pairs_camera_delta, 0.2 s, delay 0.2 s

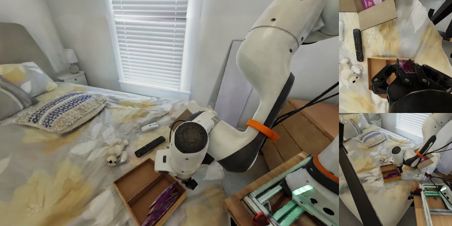R 44 269 521, 0 64 77, 66 57 -48, 40. Camera 624, 4 -83 -56

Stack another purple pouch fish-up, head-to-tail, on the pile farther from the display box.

position x=-9 y=+23 z=+17 rotation rx=-0.3 ry=+0.2 rz=-0.1 grip=+1
